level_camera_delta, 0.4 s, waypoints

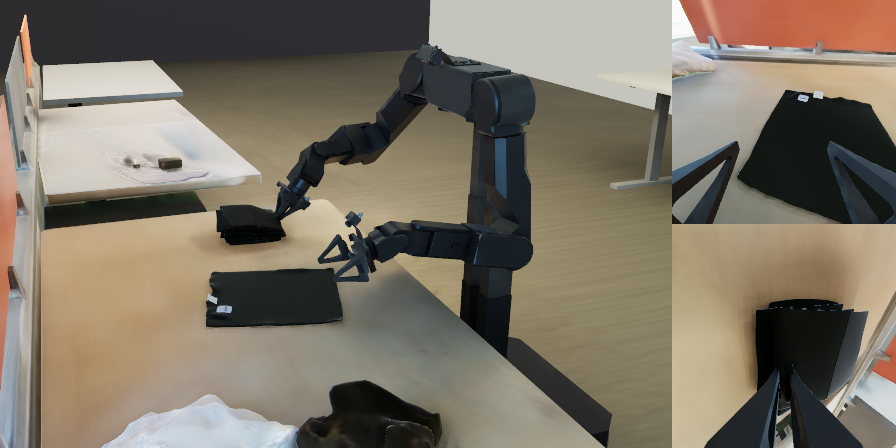R -171 752 2122, -57 81 -14, -76 -58 -29, 10. L -13 696 1613, -89 33 -32, -35 -3 94, 99. Camera 802, 0 34 94, 100 0 0

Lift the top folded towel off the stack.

R500489500499500500490 L500500500500500500498
